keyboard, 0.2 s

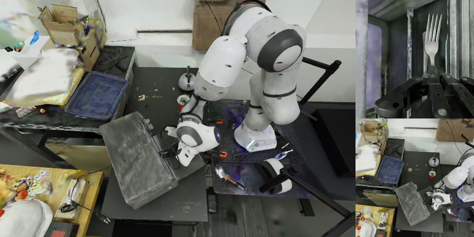R -94 863 348, -73 68 0, 64 69 35, 6. Camera 950, 0 83 56, 100 0 0

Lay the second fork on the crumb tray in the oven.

> f1 s1 x6
